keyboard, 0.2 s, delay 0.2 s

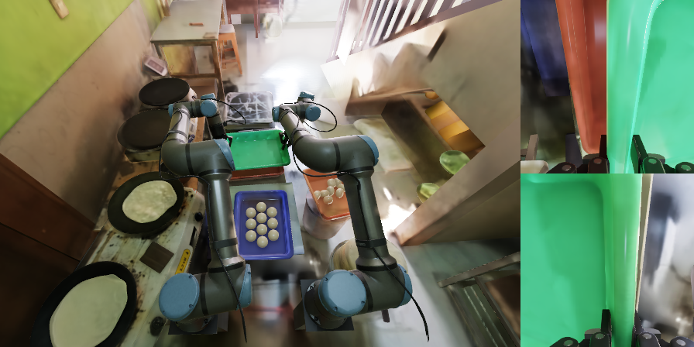R 137 923 908, -30 91 -28, 93 34 11, 17. L -202 924 867, 23 87 -43, 97 -20 11, 22. Camera 1053, 0 79 62, 100 1 0

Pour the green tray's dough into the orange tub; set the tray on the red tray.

R> a6 f6 w1 x17 L> a6 f5 w1 x22
